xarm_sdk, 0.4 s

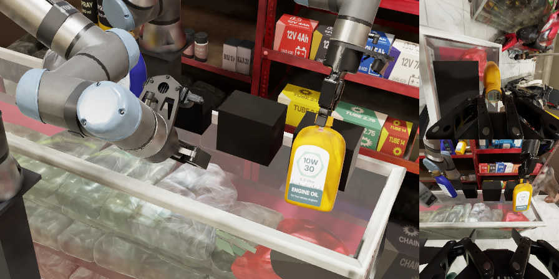R 451 -327 229, 0 67 -74, 100 0 0, 87. L 638 -27 183, -2 -54 -84, 1 -84 54, 38. Camera 838 -1043 894, -33 72 -61, 90 44 3
right.set_servo_cartesian([450.5, -326.7, 229.1, -179.8, -42.2, 89.9])
right.set_gripper_position(849)
left.set_servo_cartesian([638.3, -27.2, 182.9, 147.0, 1.2, -0.1])
left.set_gripper_position(370)

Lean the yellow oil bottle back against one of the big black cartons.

right.set_servo_cartesian([450.3, -326.8, 229.1, -179.8, -42.2, 89.9])
left.set_servo_cartesian([650.0, -21.3, 180.8, 146.6, 0.2, -0.7])
left.set_gripper_position(0)
